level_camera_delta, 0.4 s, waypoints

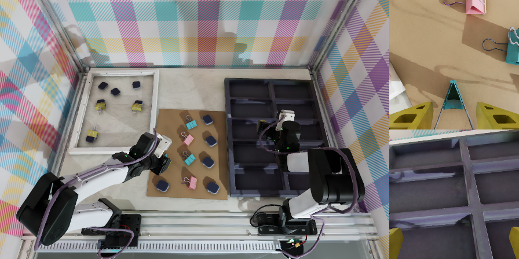R 317 879 543, 3 45 89, 99 8 -8, 93. L -134 905 404, 30 83 47, 84 0 -54, 37. Camera 960, -1 86 51, 100 1 0

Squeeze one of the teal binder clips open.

R500500500 L500501500500500500481
